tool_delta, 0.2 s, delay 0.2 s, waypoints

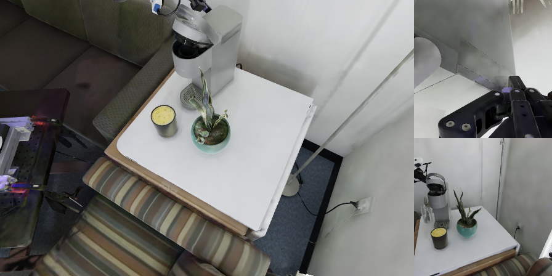R 4 492 745, 65 76 7, -12 0 99, 0. Camera 778, 0 89 45, 100 0 0

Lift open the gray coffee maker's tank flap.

R495498496500500500500
